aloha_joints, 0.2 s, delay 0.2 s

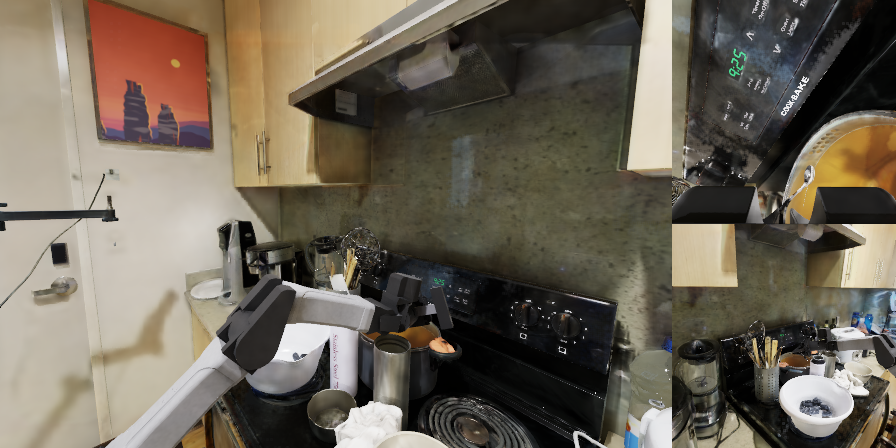R joints -17 141 120 4 -30 61, 668 -75 180, 94 25 -25, -14 -40 -91, 7. Camera 11 -435 517, 73 67 -12, 67 -74 0
[-0.288, 2.461, 2.099, 0.066, -0.525, 1.062, 0.09]

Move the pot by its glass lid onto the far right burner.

[-0.295, 2.454, 2.162, 0.071, -0.517, 1.103, 0.00]
